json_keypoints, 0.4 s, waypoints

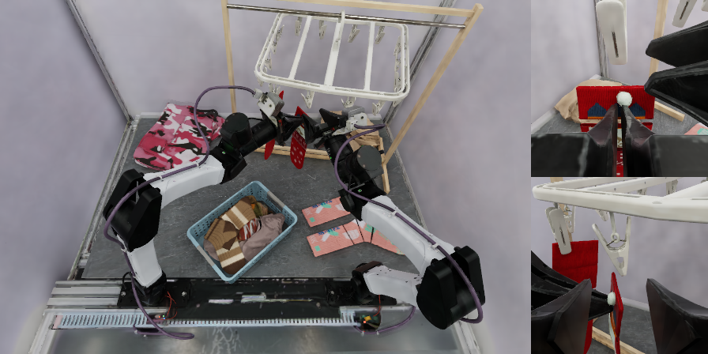R 358 -144 388, 85 37 38, 40 -91 0, 49. L 382 -110 348, 51 -84 21, -86 -52 0, 2. Camera -193 1 891, 57 -2 -82, -1 -100 2
{"right": {"points": [256.8, -188.8, 342.2, 344.4, -112.2, 387.8, 372.4, -175.6, 387.8]}, "left": {"points": [320.9, -9.8, 322.0, 372.0, -115.8, 347.6, 391.1, -104.3, 347.5]}}

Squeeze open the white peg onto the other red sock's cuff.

{"right": {"points": [256.8, -188.8, 342.2, 344.1, -111.7, 387.8, 372.6, -176.1, 387.8]}, "left": {"points": [320.9, -10.3, 323.4, 372.0, -116.0, 350.3, 389.2, -105.8, 350.2]}}
